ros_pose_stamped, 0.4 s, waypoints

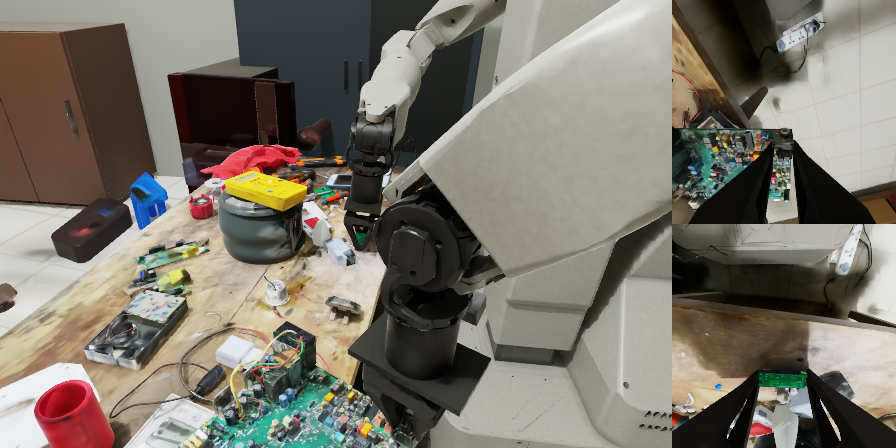R 368 56 14, 7 1 -100, 3 100 1, 53. L 286 507 88, 0 1 -100, -87 50 1, 22. Camera 323 773 451, 11 -86 -49, -99 -13 0
right_pose: {position: {x: 0.3676, y: 0.0561, z: 0.0141}, orientation: {x: 0.013, y: 0.999, z: 0.006, w: 0.034}}
right_gripper: {position: 0.0527}
left_pose: {position: {x: 0.2865, y: 0.5066, z: 0.0884}, orientation: {x: -0.502, y: 0.865, z: 0.004, w: 0.001}}
left_gripper: {position: 0.0220}

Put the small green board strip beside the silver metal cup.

right_pose: {position: {x: 0.3743, y: 0.0868, z: 0.0500}, orientation: {x: 0.010, y: 0.999, z: 0.007, w: 0.035}}
right_gripper: {position: 0.0476}
left_pose: {position: {x: 0.2865, y: 0.5066, z: 0.0882}, orientation: {x: -0.503, y: 0.864, z: 0.004, w: 0.001}}
left_gripper: {position: 0.0000}
